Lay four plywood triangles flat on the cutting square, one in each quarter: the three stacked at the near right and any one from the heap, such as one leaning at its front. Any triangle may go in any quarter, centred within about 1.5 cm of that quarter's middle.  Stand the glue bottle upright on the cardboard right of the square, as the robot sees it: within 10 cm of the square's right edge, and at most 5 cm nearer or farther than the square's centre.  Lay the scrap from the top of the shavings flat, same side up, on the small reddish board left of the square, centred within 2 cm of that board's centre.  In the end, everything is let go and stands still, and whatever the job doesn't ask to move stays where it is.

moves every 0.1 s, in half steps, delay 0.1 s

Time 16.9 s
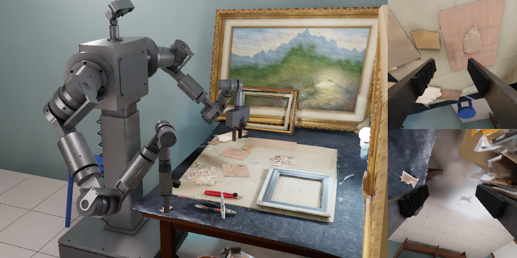C520 R472702581501600500514500401073e424684555 L558708771499600500431500427049e537679831

R497530595499436501485 L525468589501542499500
R497532595499436501488e524500518 L522476575501534499500e508488558
R497536595500436500492e523500517 L515484551500524500500e499496535
R495540591499436501495 L507492530500514500500
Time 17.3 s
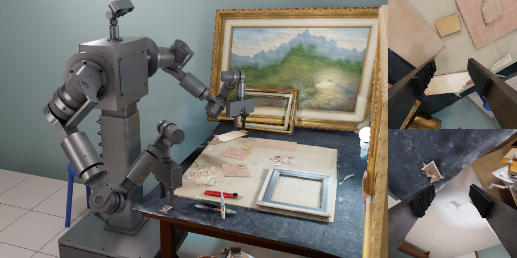C520 R471710604501600500564500423053e428686561 L563701789500600500412500453049e540675846

R496546578499446501500 L503496514
R498548562500458500500 L501500504
R496538533501478501500
R497530509500494503500
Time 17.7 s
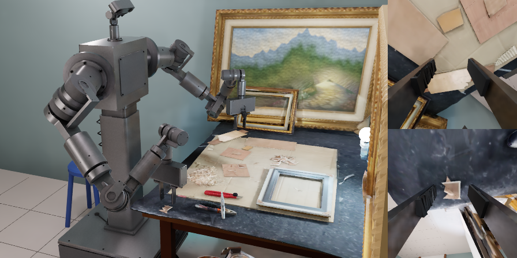C520 R471719617500600501584500446052e430688565 L564701791500600500411500455049e540675848

R499516501
hold
hold
hold
